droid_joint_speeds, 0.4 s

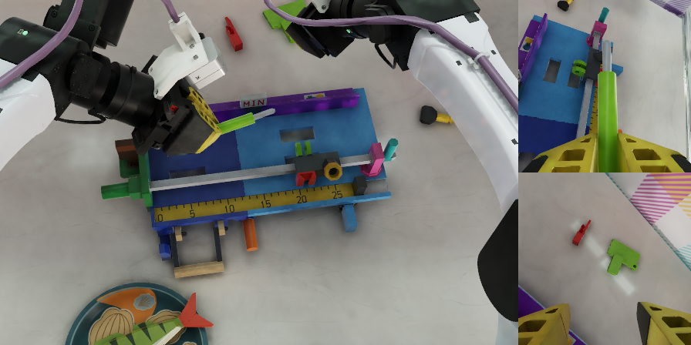R joints 19 119 111 -40 -8 -32, 523 -107 192, 58 35 -74, 72 -64 26, 43. L joints -23 108 95 -53 48 33, 350 23 201, -4 -78 -62, -91 -23 34, 12. Camera 3 2 859, 40 -5 -91, -3 -100 4

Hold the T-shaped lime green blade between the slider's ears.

[-0.07, 0.29, -0.03, 0.31, 0.02, 0.38, 0.53, 0.01, 0.27, 0.11, -0.12, -0.01, 0.25, 1.00]
